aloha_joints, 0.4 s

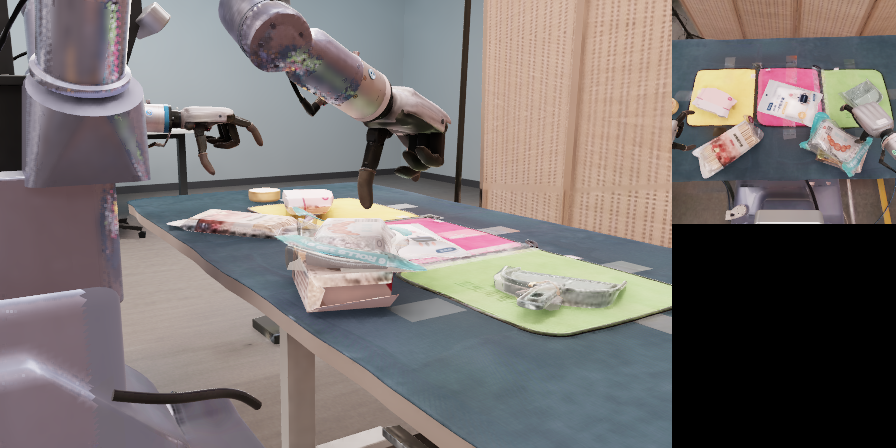R joints 32 -62 5 -119 -63 60 -39, 346 -212 132, -7 56 -83, 90 39 19, 103, tips -44 62 135, -52 155 133, -59 80 103, -62 71 73, -74 69 56. L joints -9 -73 -1 -90 90 83 7, 326 333 128, 40 -54 -74, 88 2 47, 103, tips 4 56 144, 13 150 149, 30 78 108, 41 74 87, 54 72 71. Camera -102 -858 246, 48 85 -20, 87 -49 0
[-0.148, -1.279, -0.018, -1.563, 1.573, 1.451, 0.129, 1.00, 0.004, 0.056, 0.144, 0.013, 0.150, 0.149, 0.030, 0.078, 0.108, 0.041, 0.074, 0.087, 0.054, 0.072, 0.071, 0.554, -1.082, 0.083, -2.074, -1.104, 1.054, -0.677, 1.00, -0.044, 0.062, 0.135, -0.052, 0.155, 0.133, -0.059, 0.080, 0.103, -0.062, 0.071, 0.073, -0.074, 0.069, 0.056]

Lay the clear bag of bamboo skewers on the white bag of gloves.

[-0.148, -1.279, -0.018, -1.563, 1.573, 1.451, 0.129, 1.00, 0.004, 0.056, 0.144, 0.013, 0.150, 0.149, 0.030, 0.078, 0.108, 0.041, 0.074, 0.087, 0.054, 0.072, 0.071, 0.766, -1.170, 0.137, -2.177, -0.756, 1.060, -0.889, 1.00, -0.044, 0.062, 0.135, -0.052, 0.155, 0.133, -0.059, 0.080, 0.103, -0.062, 0.071, 0.073, -0.074, 0.069, 0.056]
